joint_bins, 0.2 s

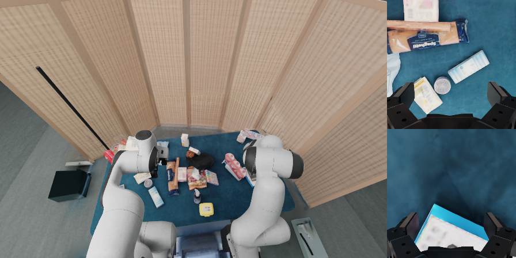R joints 2 26 -25 -133 26 154 -46, 455 -479 31, -1 0 -100, -70 -72 0, 77. L joints 0 -40 0 -153 0 112 45, 328 248 316, -3 0 -100, -100 0 3, 85. Camera -69 52 1166, 63 -3 -77, -4 -100 0

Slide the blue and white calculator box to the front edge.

128 128 129 126 129 130 127 231 128 128 128 128 128 128 128 255
